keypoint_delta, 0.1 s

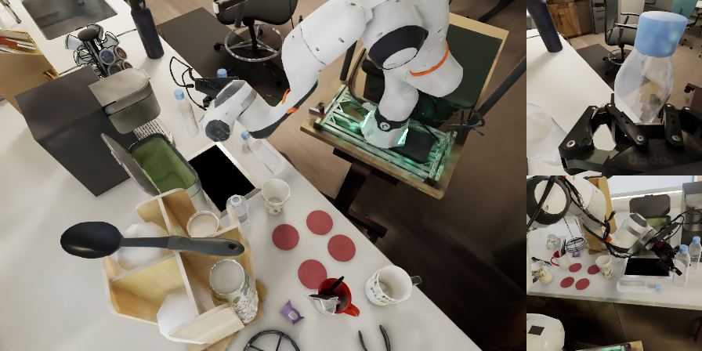R -140 762 810, -5 46 89, 100 1 5, 60. Camera 923, 0 85 52, 100 0 0

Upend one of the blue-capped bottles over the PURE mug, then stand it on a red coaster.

R510493480539503500460508494
